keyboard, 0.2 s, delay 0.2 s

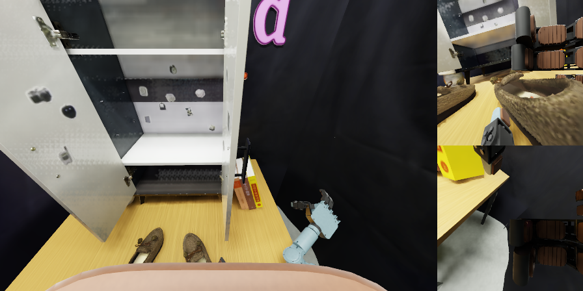R 436 634 419, -24 71 66, -96 -10 -25, 145, tips -79 -43 124, -125 -204 92, -101 -217 86, -14 -82 62, 5 -92 53. L -64 702 174, -51 20 84, 84 -7 53, 108, tips -78 59 117, -101 179 109, -77 192 105, -12 83 61, 8 92 53. Base. Camera 755, 0 56 83, 100 0 0

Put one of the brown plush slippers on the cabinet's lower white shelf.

L> x1
